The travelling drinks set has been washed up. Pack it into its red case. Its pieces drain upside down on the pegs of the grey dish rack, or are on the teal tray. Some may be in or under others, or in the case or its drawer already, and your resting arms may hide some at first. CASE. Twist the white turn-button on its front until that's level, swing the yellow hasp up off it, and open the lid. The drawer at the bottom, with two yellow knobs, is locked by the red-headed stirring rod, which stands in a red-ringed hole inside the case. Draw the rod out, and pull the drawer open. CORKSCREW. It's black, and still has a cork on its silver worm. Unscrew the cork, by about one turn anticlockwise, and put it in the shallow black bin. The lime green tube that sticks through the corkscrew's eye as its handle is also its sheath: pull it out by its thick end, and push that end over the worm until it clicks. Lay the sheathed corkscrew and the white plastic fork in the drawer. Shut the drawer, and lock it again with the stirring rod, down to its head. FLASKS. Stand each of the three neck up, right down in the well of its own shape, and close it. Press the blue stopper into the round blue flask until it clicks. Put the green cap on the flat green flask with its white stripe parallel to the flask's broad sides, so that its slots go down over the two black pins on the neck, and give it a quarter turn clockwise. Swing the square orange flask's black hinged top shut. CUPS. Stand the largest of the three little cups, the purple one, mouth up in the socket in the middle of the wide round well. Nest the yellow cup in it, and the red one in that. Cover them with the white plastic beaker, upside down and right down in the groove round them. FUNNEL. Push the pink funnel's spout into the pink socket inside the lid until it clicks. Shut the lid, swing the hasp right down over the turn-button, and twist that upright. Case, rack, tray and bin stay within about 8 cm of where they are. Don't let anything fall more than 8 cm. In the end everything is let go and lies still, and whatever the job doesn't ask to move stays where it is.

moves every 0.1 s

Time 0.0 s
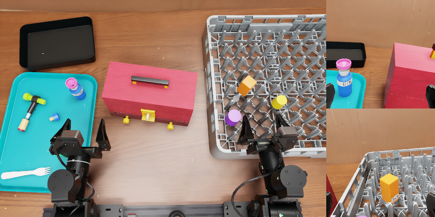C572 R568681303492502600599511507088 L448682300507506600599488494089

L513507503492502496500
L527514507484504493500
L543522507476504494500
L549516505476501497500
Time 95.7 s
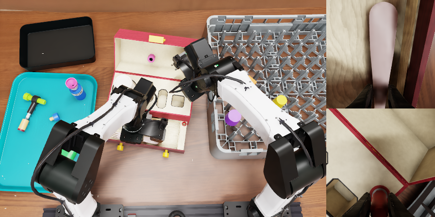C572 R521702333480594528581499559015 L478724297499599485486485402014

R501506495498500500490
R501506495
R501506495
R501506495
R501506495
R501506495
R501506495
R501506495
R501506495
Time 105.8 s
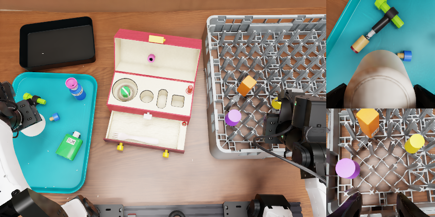C572 R573678299503583555600500495031 L399692302481594529586501552063

L460516437503458500500
L463514435504457501500
L472513441504461502500
L479513449505465503500
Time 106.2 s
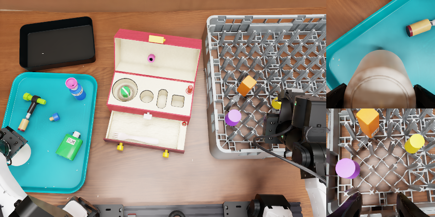C572 R573678299503583555600500495031 L388700282471594519558501582063

L488521467503476502500
L493528481501484500500
L496519492501491499500
L497509494501494499500
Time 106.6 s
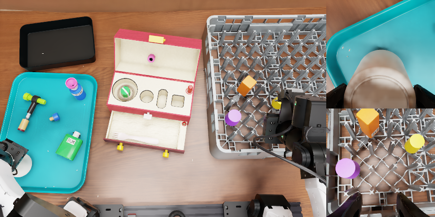C572 R573678299503583555600500495031 L387708276469594515546502589063

L496500496502495501500
L496498498502495501500
L496498498502495501500
L496497498502495501500
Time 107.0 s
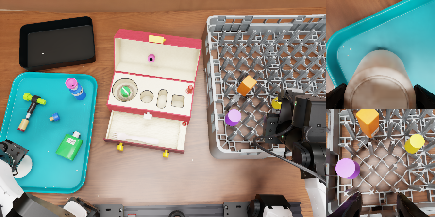C572 R573678299503583555600500495031 L386708276469594514545501589063

L496497498502496501500
L498498499
L498498500
hold
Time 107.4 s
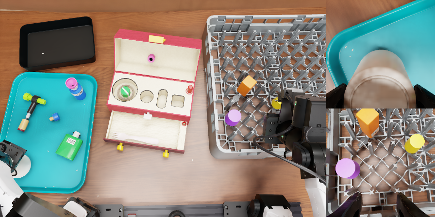C572 R573678299503583555600500495031 L385708275468594514542500591063

hold
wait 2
L500502500
L500505500
L501507500
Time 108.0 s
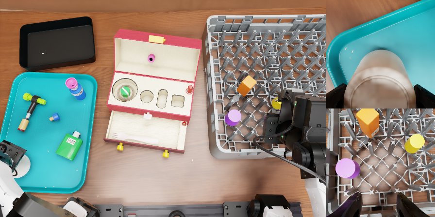C572 R573678299503583555600500495031 L385709276467593515542500591063

L502509500
L502510500
L502511499
L502511499
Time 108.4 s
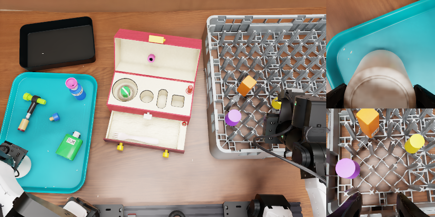C572 R573678299503583555600500495031 L385710276466593516542500591063

L502512500
L502513499
L503512499498501498500
L503510499498501497500
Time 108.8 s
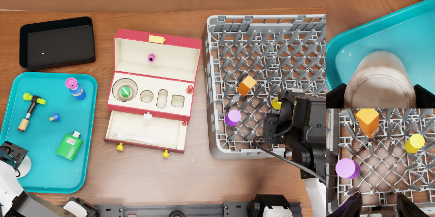C572 R573678299503583555600500495031 L384711276465592517542500591063

L504510498497501497500
L504509498497501497500
L504510498497501497500
L504510498497501497500
L500500500500500500500
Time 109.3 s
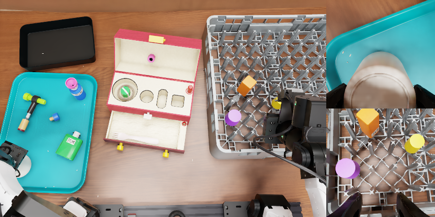C572 R573678299503583555600500495031 L384712276464592517542500591063

hold
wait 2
L500501500500500500522
L500500500500500500522
L500500500500500500513
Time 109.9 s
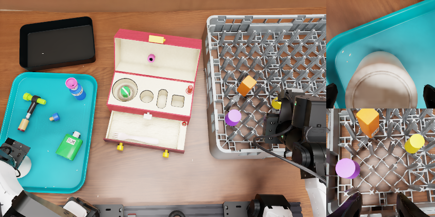C572 R573678299503583555600500495031 L384712276465592516542500591084

hold
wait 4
L499476501501500502500
L498453502503500504500
L496438504504500506500
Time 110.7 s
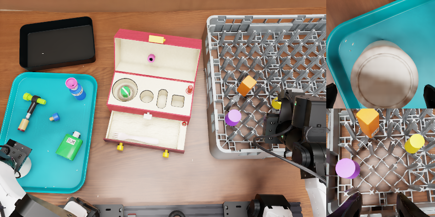C572 R573678299503583555600500495032 L387707274468594514542501591084

L491432508506500509500
L497453522507498501500
L502472538507496493500
L508477558509491486500
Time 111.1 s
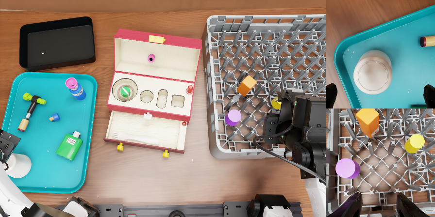C572 R573678299503583555600500495032 L386695280469594516540497592084

L514477569510486481500
L520474576511481481477
L524475577510478481477
L533480574507476480489
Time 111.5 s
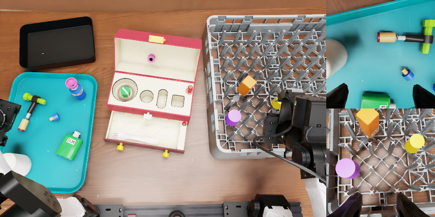C572 R573678299503583555600500495032 L393689303486598517526488596062

L538484571504475480500
L546488567501474480500
L550490563499474481500
L556494558497474483500
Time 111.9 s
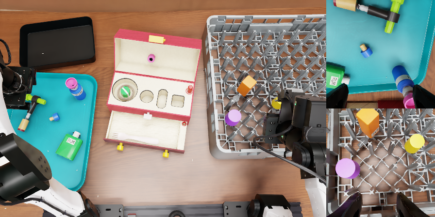C572 R573678299503583555600500495032 L407687324501599511503489599062

L560497553495474484500
L554500542494475487500
L546503533494476490500
L531514518495482493500
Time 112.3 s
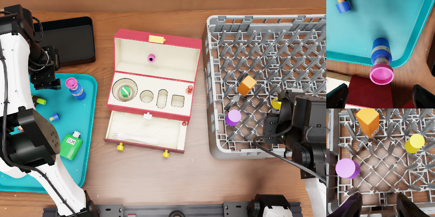C572 R573678299503583555600500495032 L423690336510599504482498598062

L519525508496488495500
L511520502497493496500
L509513498497496497500
L507504500499498498500
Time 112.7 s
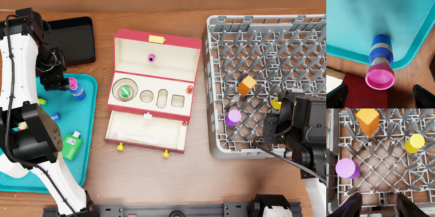C572 R573678299503583555600500495032 L426695337512599502475501597062

L506503500
L506501501
L506501500
L505501501
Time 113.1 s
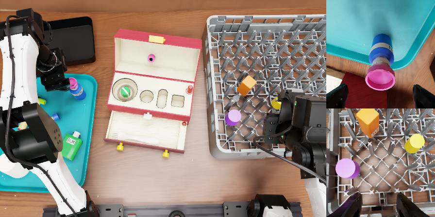C572 R573678299503583555600500495032 L426695337512599502474501596062

L504501500
L503500500
hold
hold
